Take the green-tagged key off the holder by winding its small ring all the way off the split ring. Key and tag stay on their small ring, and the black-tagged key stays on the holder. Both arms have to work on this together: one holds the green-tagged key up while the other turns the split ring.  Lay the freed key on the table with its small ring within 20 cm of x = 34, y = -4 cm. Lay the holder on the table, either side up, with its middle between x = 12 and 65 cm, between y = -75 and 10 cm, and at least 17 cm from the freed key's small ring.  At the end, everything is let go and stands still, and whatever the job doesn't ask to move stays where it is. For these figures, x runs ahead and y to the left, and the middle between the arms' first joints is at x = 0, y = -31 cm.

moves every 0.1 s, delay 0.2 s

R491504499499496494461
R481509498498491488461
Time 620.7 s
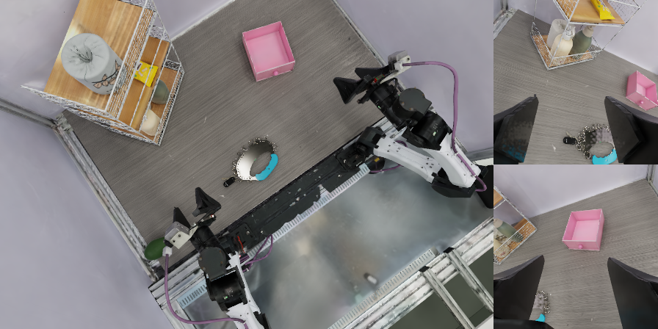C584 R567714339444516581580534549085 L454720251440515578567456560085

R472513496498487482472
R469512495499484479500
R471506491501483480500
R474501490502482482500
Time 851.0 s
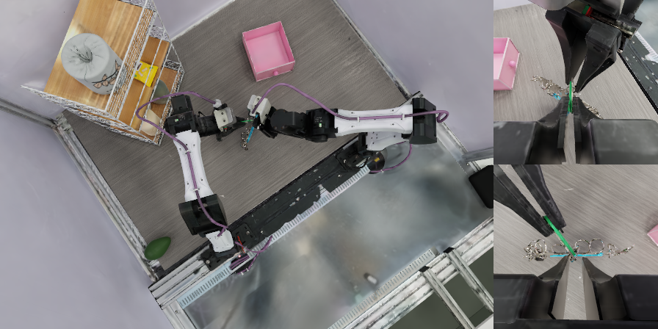C584 R502754313424557531537499593019 L496743311593525526528497404003

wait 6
R499499499500499501490
R499499499500499501490
R499500498500499501482
R499500499500500501489
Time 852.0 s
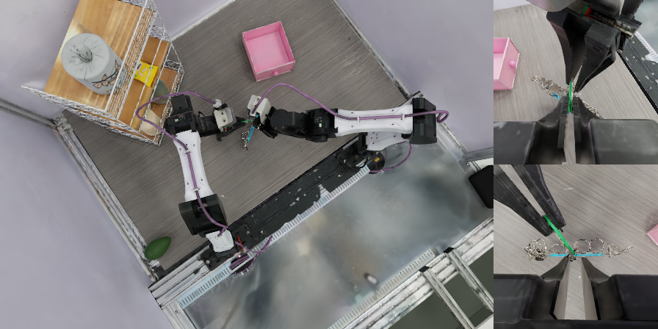C584 R502754313425558531537499593014 L496743311593525526528497404003

R499499499500500501495
hold
hold
hold
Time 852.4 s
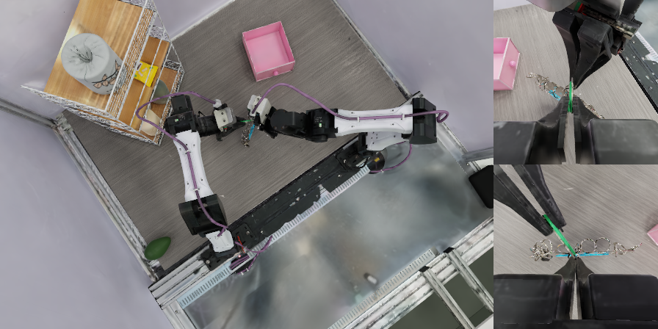C584 R502754313425558531538499593003 L496743312593525526528497404003

hold
hold
hold
hold
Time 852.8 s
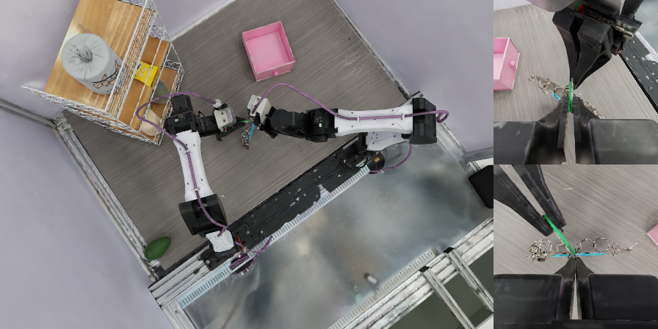C584 R502754313425558531538499593003 L496743312593525526528497404003

hold
hold
hold
hold
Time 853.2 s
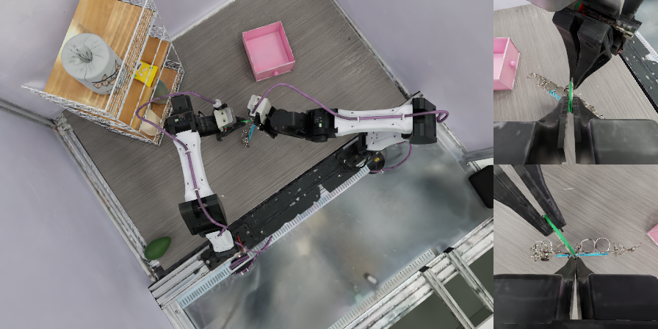C584 R502754313425558531538499593003 L496743312593525526528497404003

hold
hold
hold
hold
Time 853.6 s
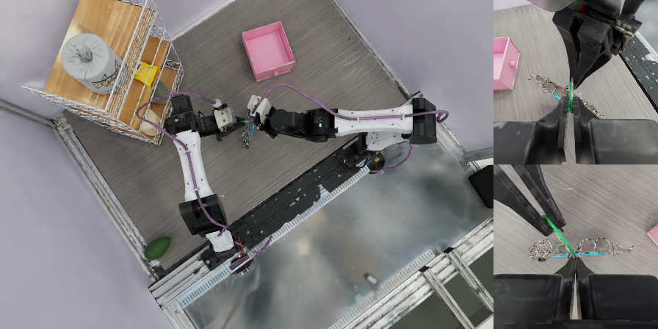C584 R502754313425558532538499593003 L496743312593525526528497404003

hold
hold
hold
hold
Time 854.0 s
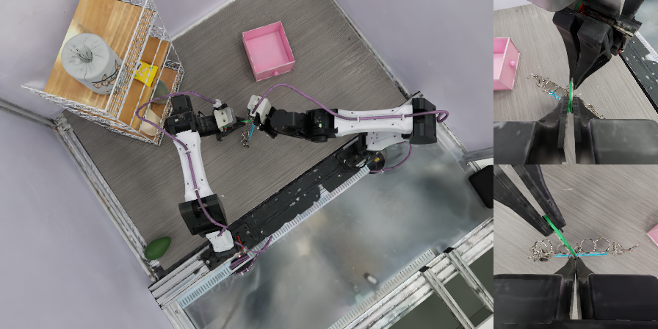C584 R502754313424557532538499593003 L496743312593525526528497404003

hold
hold
hold
hold
hold
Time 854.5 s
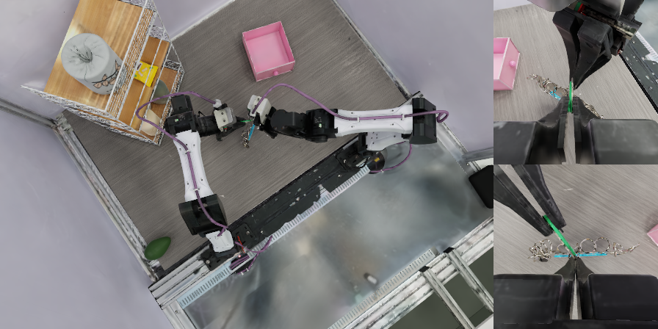C584 R502754313424557532538499593003 L496743312593525526528497404003

hold
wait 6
R500500499502497507498 L498502499
R500501500505494514498 L496503498
R500500500505494512498 L496503497
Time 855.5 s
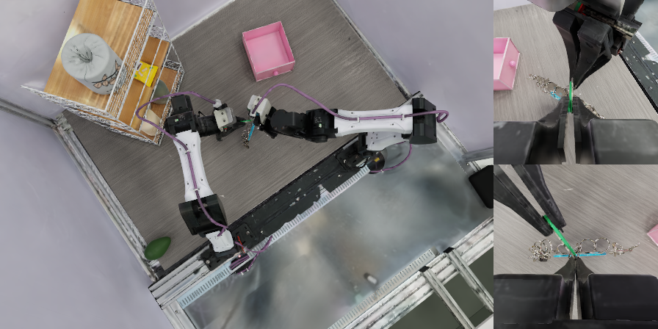C584 R502754313424557532538499593003 L496743312593525526528497404003

R500500501507493514498 L495504497
R498501502508492515498 L492505498
R499501503507494513498 L493505499
R501501504507493514498 L492506500
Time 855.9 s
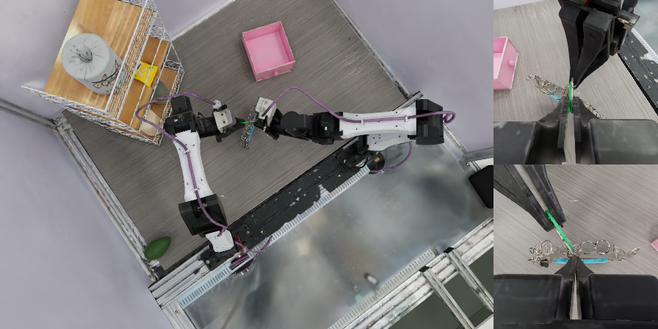C584 R502754312415543529533502594003 L496743310593525526528497404003

R500502505508493515498 L490507502
R500502506508492519498 L490508502
R501502507509492521498 L490508503
R500501507509491522498 L492507503
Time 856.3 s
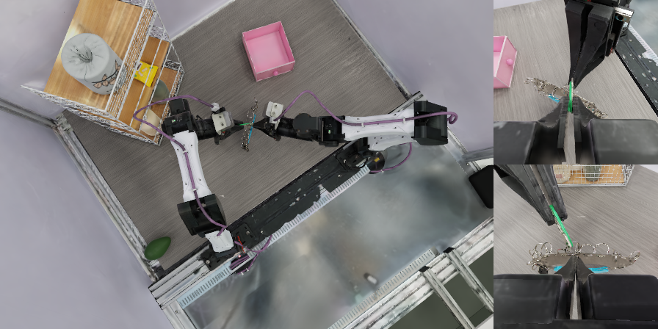C584 R502754311406526524525503597003 L495743309593525526527497404003

R498501507509492523498 L493506504
R498501507508492523498 L494505505
R499500507507493524498 L494503505
R500498507506495517498 L496501506
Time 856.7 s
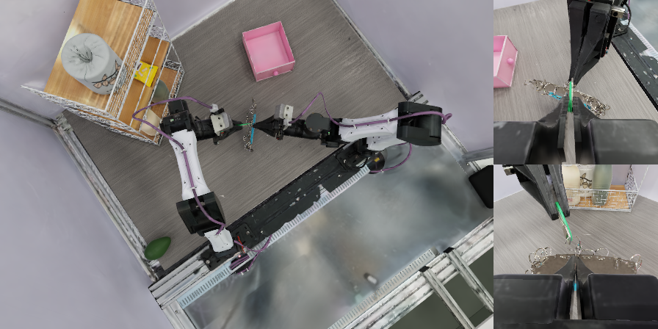C584 R502754311401502516516503599003 L494744309593525525527498404003

R502497506505498510498 L497500506
R503497505503500504498 L497500505
R502500505 L497502505
R501502505 L497503504
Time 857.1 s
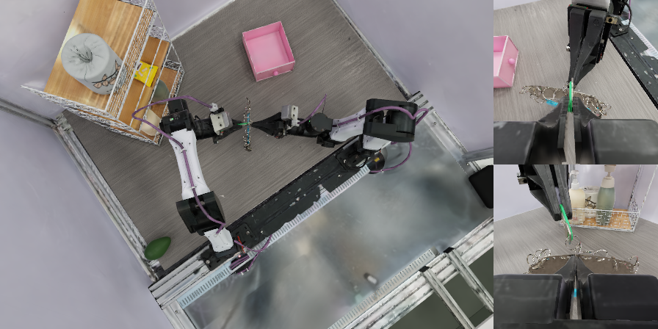C584 R502754312402485510510502599003 L494743309593525525527499404003

R501503505 L497504504
R500503505 L497504504
R500503503 L497504504
R500504502 L498505503
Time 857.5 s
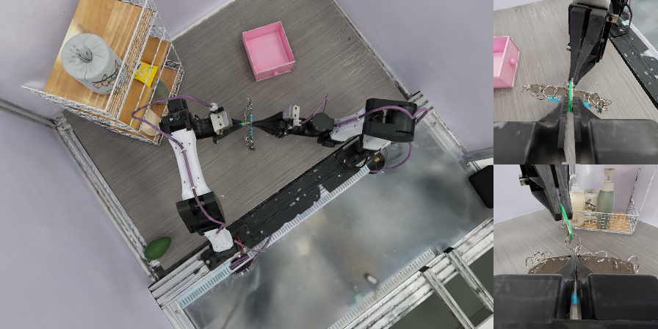C584 R502753312402483510510501600003 L493743310593525526527499404003

R500505501 L498505502
R500504500 L499504501
R500503500 L500502500
hold
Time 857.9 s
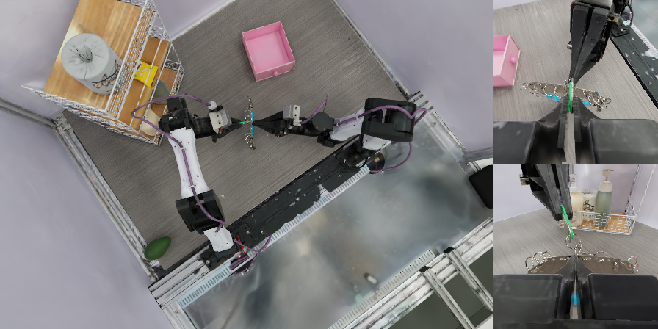C584 R502754313402483510510500599003 L493743310593525526527498404003

hold
hold
hold
hold
